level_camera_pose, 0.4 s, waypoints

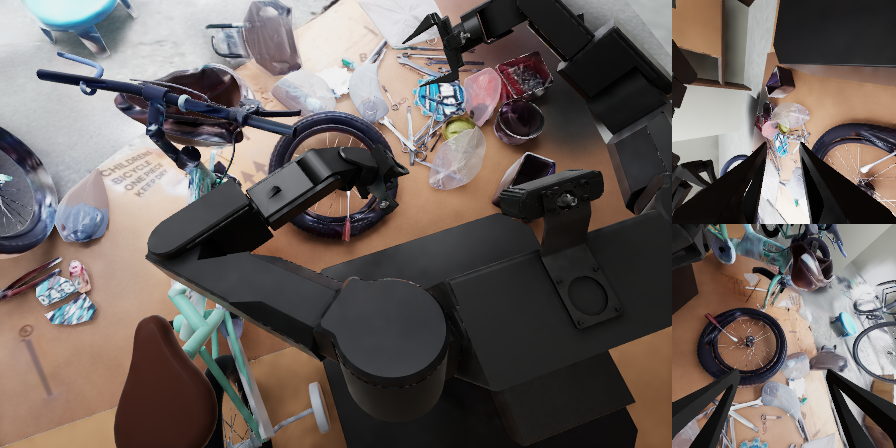R 179 602 573, -83 55 -12, -45 -52 72, 95. L 142 686 335, 79 58 17, -49 78 -38, 37. Camera 1075, 0 95 31, 100 0 0
R545651393417555488455448572095 L535672334579558517451578462037

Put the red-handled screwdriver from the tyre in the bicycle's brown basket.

R545651393417555488455447572095 L520710332576565492435574482038
